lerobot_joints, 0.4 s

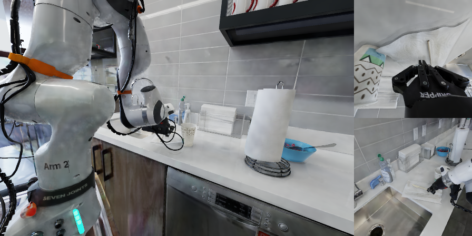R joints 49 14 -30 -156 -24 208 18, 479 222 25, 53 27 -81, -45 89 0, 9. Camera 11 -430 313, 62 75 -22, 78 -63 5
{"j1.pos": 48.6, "j2.pos": 14.0, "j3.pos": -30.4, "j4.pos": -156.2, "j5.pos": -23.5, "j6.pos": 207.8, "j7.pos": 18.1, "grip.pos": 10}

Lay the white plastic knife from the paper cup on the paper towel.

{"j1.pos": 48.6, "j2.pos": 14.0, "j3.pos": -30.5, "j4.pos": -156.2, "j5.pos": -23.5, "j6.pos": 207.8, "j7.pos": 18.1, "grip.pos": 24}
